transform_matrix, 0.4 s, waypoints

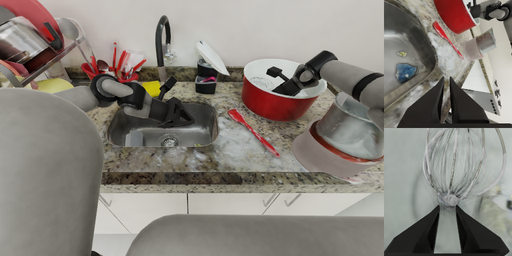R 665 -276 37, 35 30 -89, 65 -76 -1, 33. L 451 68 117, 20 -82 -54, -43 -57 70, 11. Base. Camera 63 60 476, 71 0 -71, 1 -100 0
right matrix: 0.680 0.645 0.348 0.665 0.571 -0.764 0.302 -0.276 0.460 -0.006 -0.888 0.037; gripper: 0.033
left matrix: 0.878 -0.433 0.203 0.451 -0.094 -0.572 -0.815 0.068 0.469 0.697 -0.543 0.117; gripper: 0.011
base: 0.000 0.000 0.000

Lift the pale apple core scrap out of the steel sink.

right matrix: 0.682 0.646 0.344 0.657 0.570 -0.763 0.304 -0.280 0.458 -0.011 -0.889 0.045; gripper: 0.062
left matrix: 0.746 -0.652 0.136 0.451 -0.331 -0.541 -0.773 0.068 0.578 0.531 -0.620 0.102; gripper: 0.047
